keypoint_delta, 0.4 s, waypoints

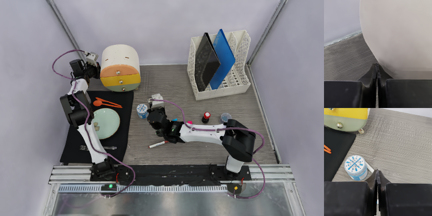R -62 782 456, -25 22 94, 97 -3 26, 0. L -402 848 770, 41 35 84, 90 -2 -43, 0. Camera 963, -3 87 50, 100 3 0

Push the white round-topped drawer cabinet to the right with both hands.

R500500500500500500500500500 L513508505509505493510505495
